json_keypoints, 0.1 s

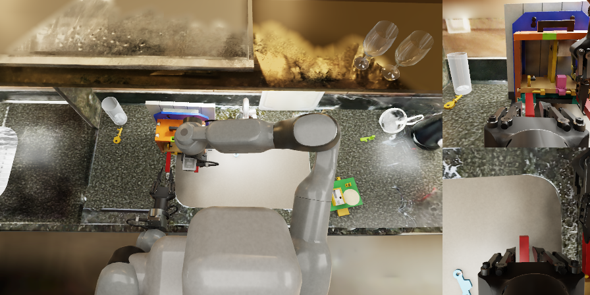R 369 79 94, 1 0 -100, 3 100 0, 31. L 347 190 112, 97 -2 -26, -2 -100 0, 31. Camera 50 -5 1217, 33 -1 -94, 1 -100 1
{"right": {"points": [368.3, 79.4, 214.2, 368.3, 53.8, 94.3, 369.7, 104.5, 94.1]}, "left": {"points": [231.0, 192.9, 142.6, 346.2, 164.3, 111.6, 347.5, 215.6, 111.5]}}

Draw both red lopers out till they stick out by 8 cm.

{"right": {"points": [367.5, 79.2, 203.8, 367.5, 53.3, 83.9, 368.9, 104.2, 83.7]}, "left": {"points": [230.9, 193.0, 142.7, 346.2, 164.3, 111.8, 347.5, 215.8, 111.6]}}
